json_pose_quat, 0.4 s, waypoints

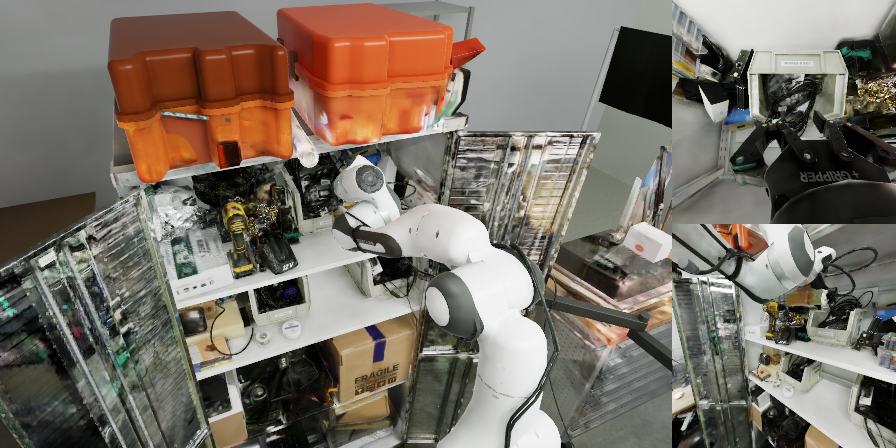R 787 -48 185, 81 -13 -57, 17 99 1, 52. Camera -259 491 868, 73 -38 -56, -46 -89 0
{"arm": {"position": [0.787, -0.048, 0.185], "rotation": [0.462, 0.075, 0.883, -0.035], "gripper": 0.052}}

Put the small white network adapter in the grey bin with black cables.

{"arm": {"position": [0.776, -0.046, 0.180], "rotation": [0.449, 0.070, 0.890, -0.035]}}
